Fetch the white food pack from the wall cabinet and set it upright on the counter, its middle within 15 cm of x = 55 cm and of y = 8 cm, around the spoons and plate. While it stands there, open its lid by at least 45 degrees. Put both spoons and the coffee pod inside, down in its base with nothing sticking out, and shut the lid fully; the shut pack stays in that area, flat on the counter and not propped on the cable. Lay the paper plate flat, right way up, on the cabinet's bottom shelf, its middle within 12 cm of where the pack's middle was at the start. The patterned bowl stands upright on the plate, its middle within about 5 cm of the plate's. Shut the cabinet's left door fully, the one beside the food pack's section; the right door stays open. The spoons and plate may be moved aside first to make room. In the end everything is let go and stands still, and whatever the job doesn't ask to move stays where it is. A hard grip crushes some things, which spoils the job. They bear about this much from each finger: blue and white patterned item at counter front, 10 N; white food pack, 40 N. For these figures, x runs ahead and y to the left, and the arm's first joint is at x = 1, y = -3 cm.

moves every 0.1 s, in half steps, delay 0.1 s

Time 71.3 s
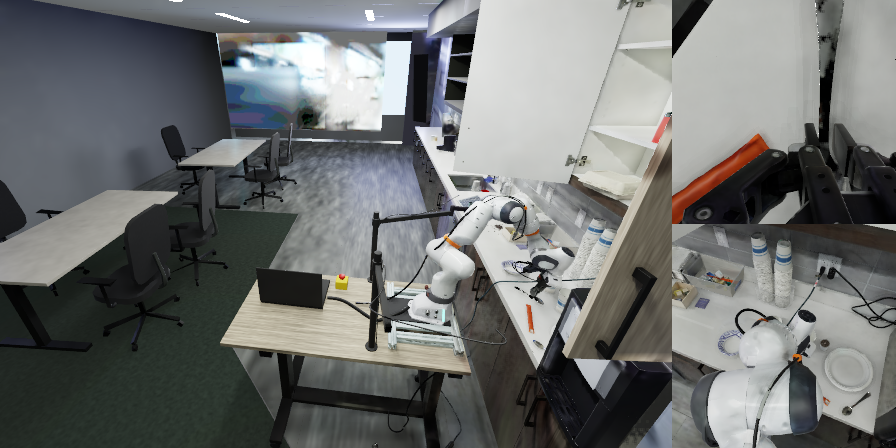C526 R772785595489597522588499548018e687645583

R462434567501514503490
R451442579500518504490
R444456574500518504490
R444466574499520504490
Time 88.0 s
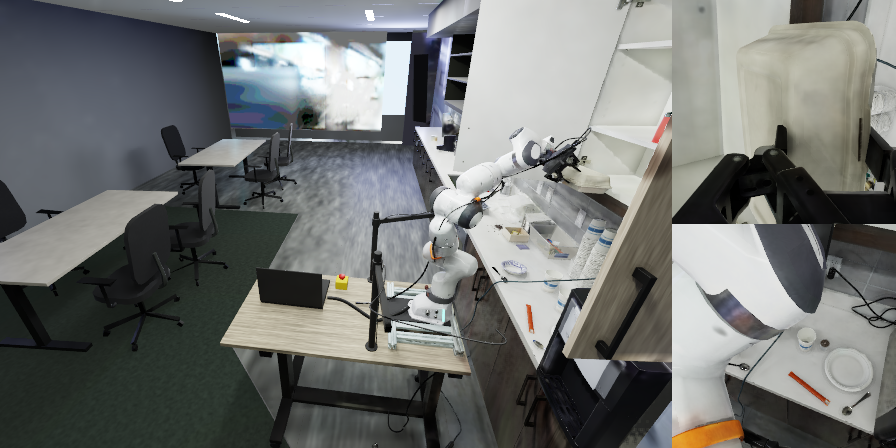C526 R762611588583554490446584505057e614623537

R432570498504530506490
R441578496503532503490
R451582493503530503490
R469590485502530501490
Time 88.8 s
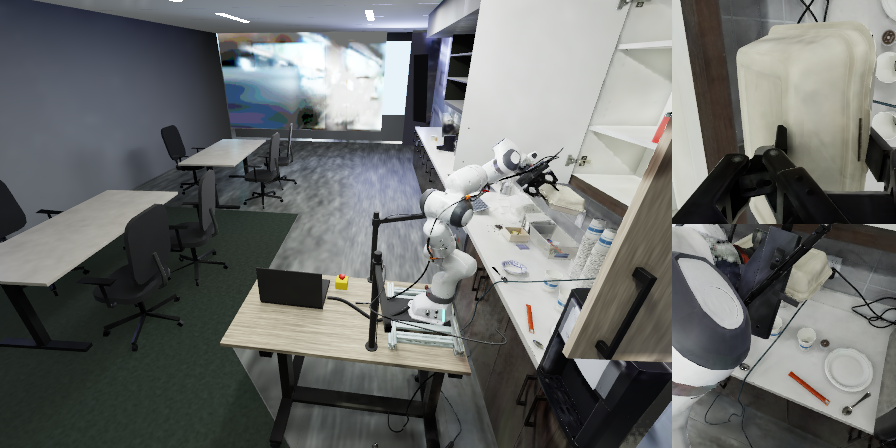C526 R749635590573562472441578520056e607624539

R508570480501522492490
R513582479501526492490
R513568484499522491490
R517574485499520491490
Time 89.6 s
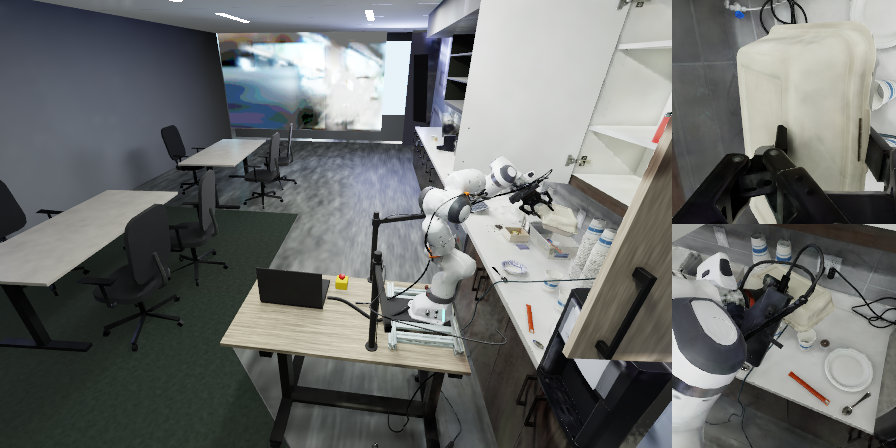C526 R749659586566562457445578530056e607623545

R521576491502518490490
R523586490502520490490
R523570492502516490490
R525572493500516489490
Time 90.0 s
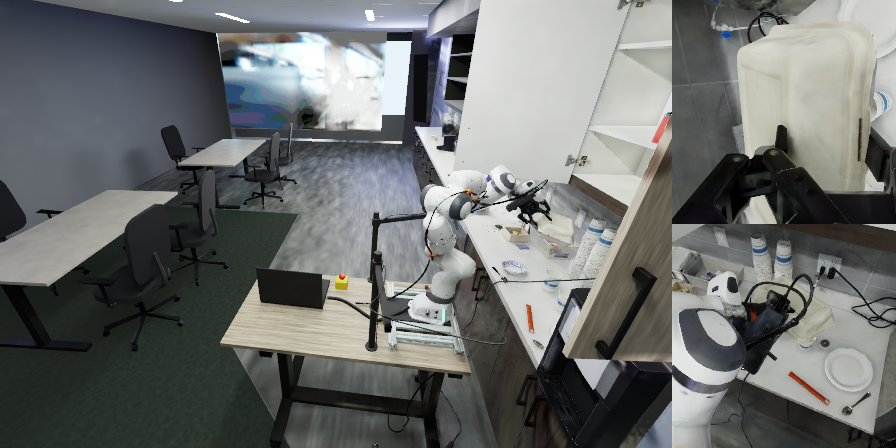C526 R750670584561562452448578535056e610621549

R523576492500518489490
R523586492502520490490
R522572494502516490490
R521576496500514489490
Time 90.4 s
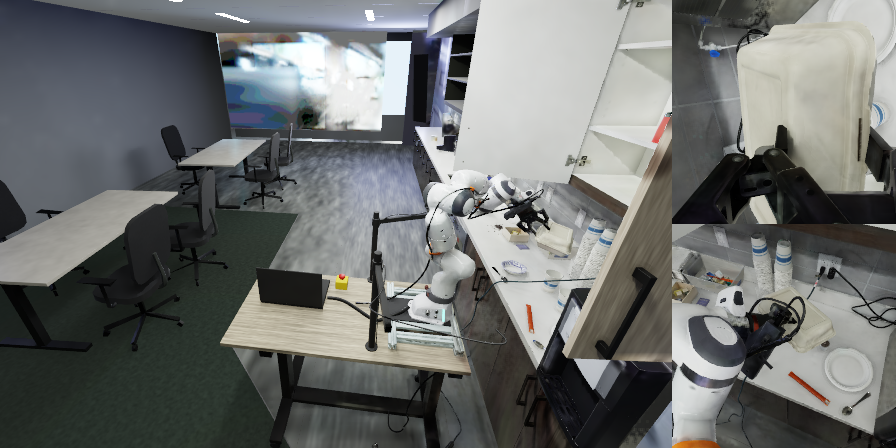C526 R750682583557562446452578539056e614620553

R519578497500514489490
R519588497500514489490
R518570499502510490490
R514574502500508489490
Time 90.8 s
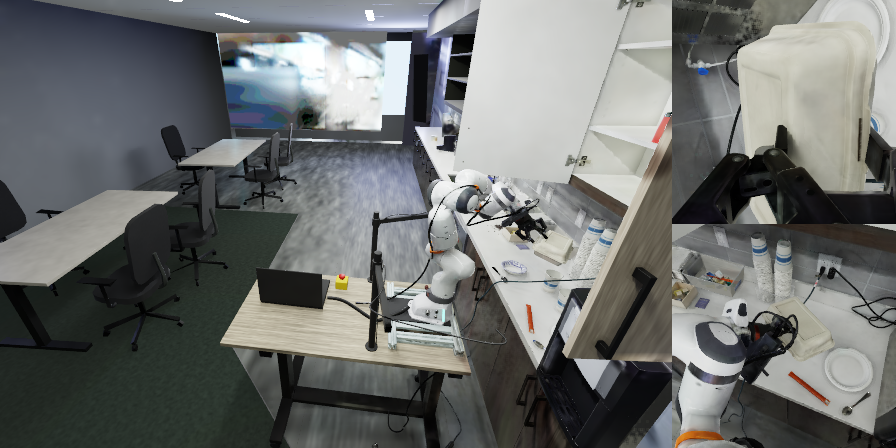C526 R750694582553562441455579542056e620618557

R512578503501506487490
R507590505501504487490
R507572505500502489490
R504574506500498489490
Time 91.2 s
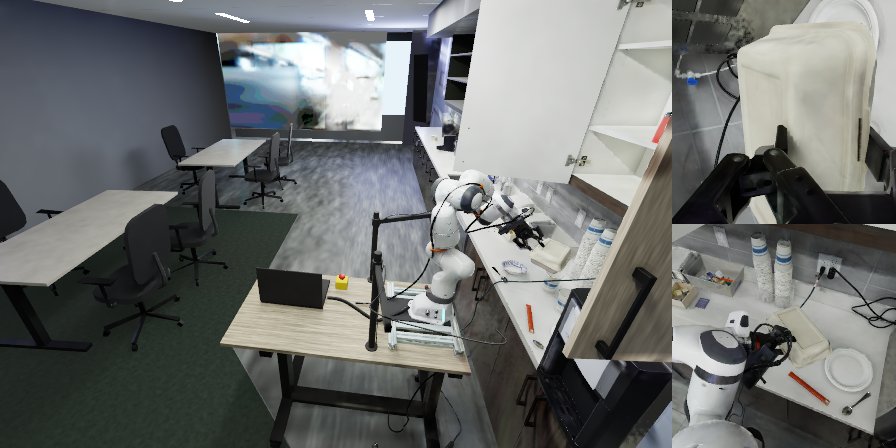C526 R750705583551560439457580543056e625618560

R501576509501496487490
R496588511501494487490
R496570509500494489490
R493574512500492489490
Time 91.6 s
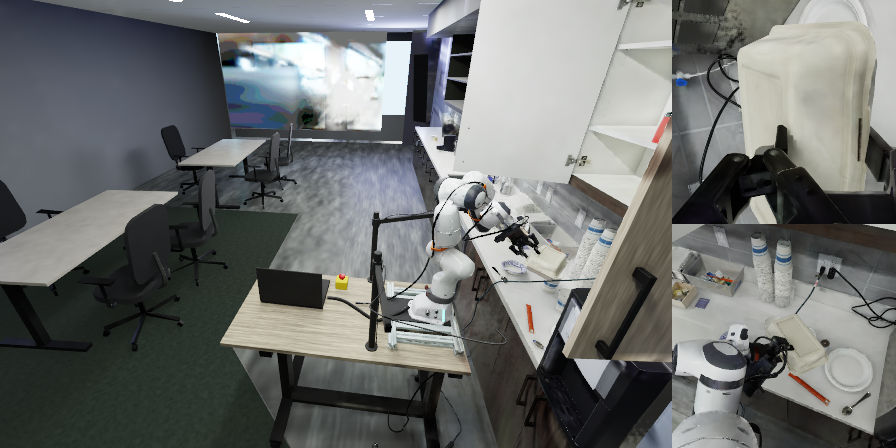C526 R748716584553558438459581541056e629618563

R489576517501488487490
R485586522501484487490
R487572516502486490490
R482574519502484490490
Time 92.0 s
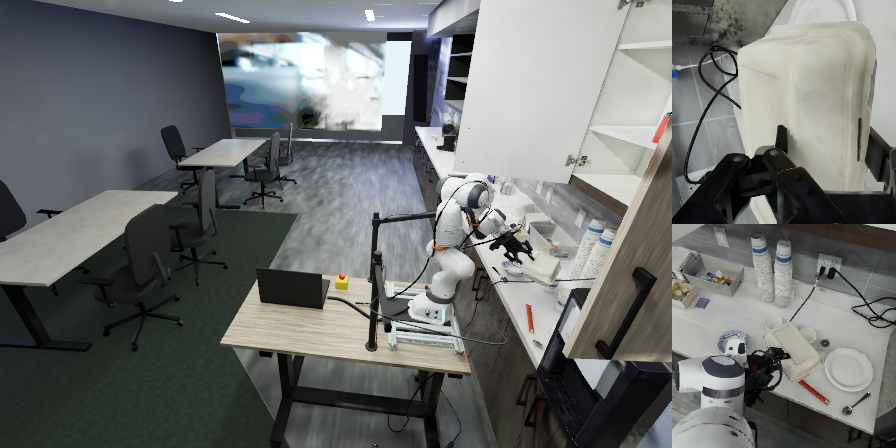C526 R745727586558555440459583537056e632618565

R481576520502482490490
R475586524501480487490
R478574521502482490490
R475580524503482493490
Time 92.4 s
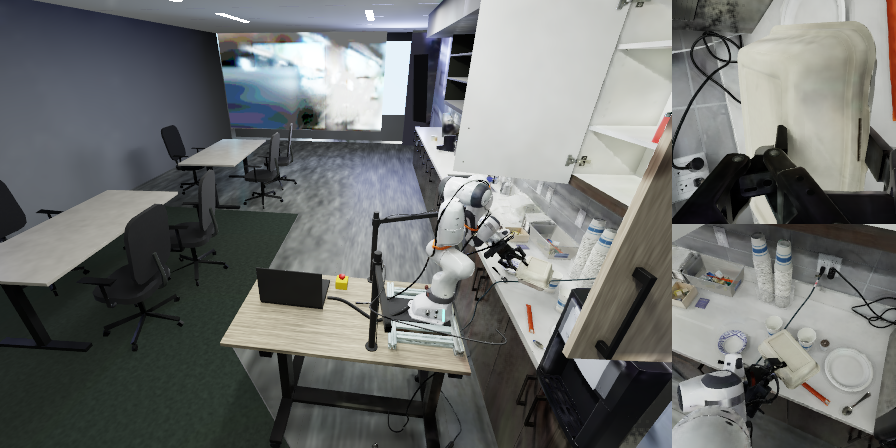C526 R742735588563552443459585532056e636618568

R475582529503480493490
R470590531502478490490
R474576526503482493490
R474580526503484493490
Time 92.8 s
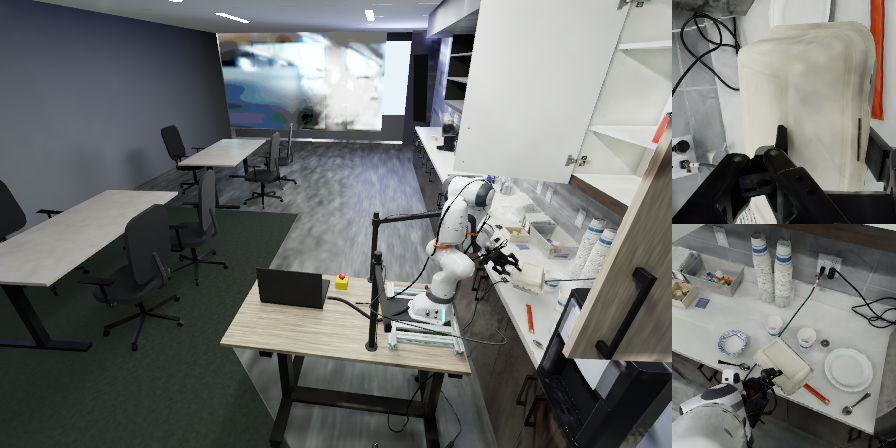C526 R737748591570550449458587527056e643619572

R477580525501484492490
R476586527502482490490
R477598525501484492490
R481602520501486492490
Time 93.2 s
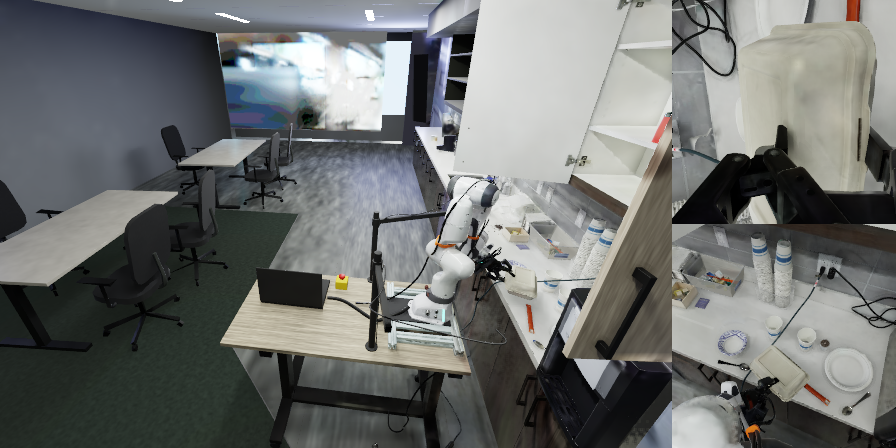C526 R734758594574548453458588523056e651622578

R487590516503490493490
R496582516504492495490
R503572519506494496490
R508562518506496496490
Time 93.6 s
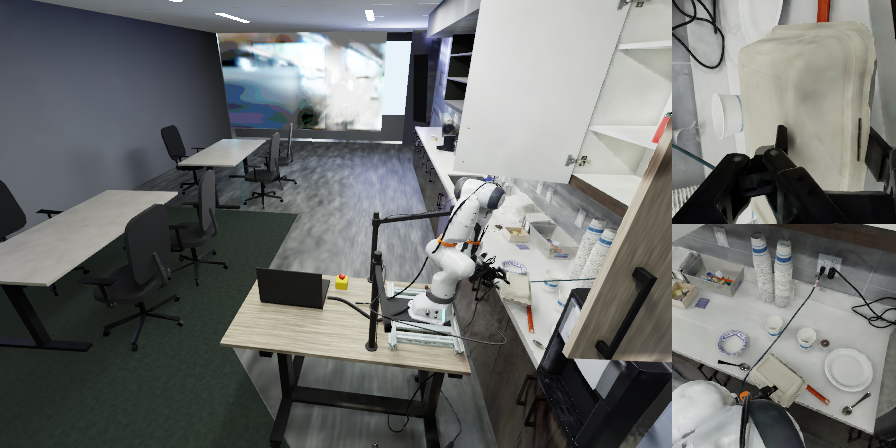C526 R731770594576547455458588520056e661627584

R508554516506498496490
R507546514506498496490
R508534512507496494490
R506528511507496494490
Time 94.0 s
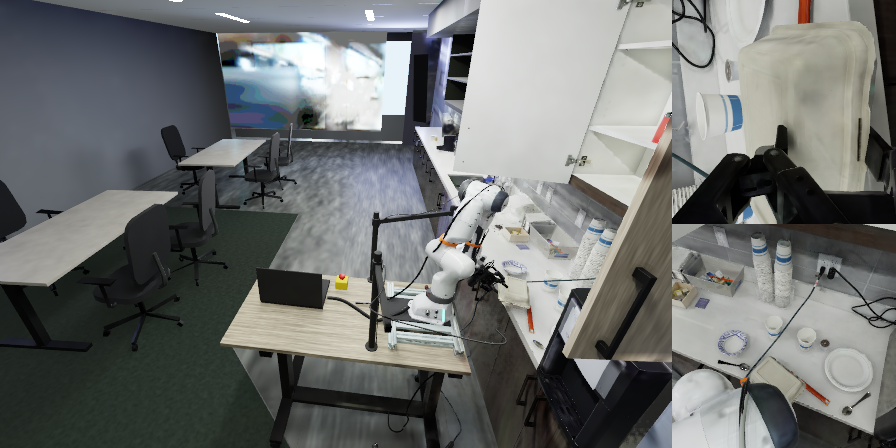C526 R731776594576547455458588520056e667631588

R507526509507496494490
R505524509506496496490
R505526509506496496490
R505526509506496496490
